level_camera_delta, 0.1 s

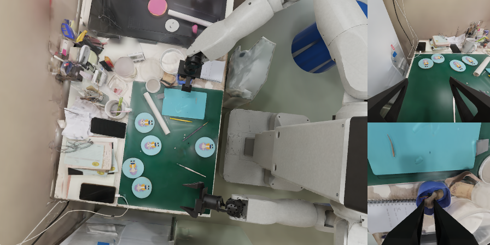R 21 1177 291, -11 99 -12, -98 -9 19, 19. L 4 1062 -247, -94 32 12, 13 -1 99, 89. Camera 1214, 0 100 6, 100 0 0

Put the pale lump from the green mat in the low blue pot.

R499506502500500500494
